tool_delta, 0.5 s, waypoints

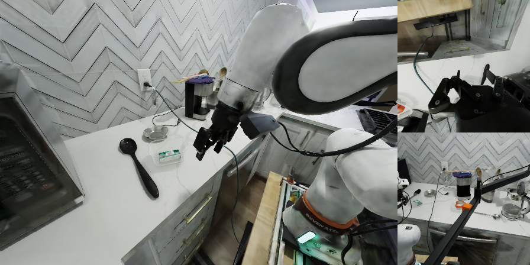R 45 265 299, -26 97 -1, -73 -21 -66, 79. Camera 409, 3 53 85, 100 -6 0

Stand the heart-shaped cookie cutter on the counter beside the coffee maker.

R449409489506503512496
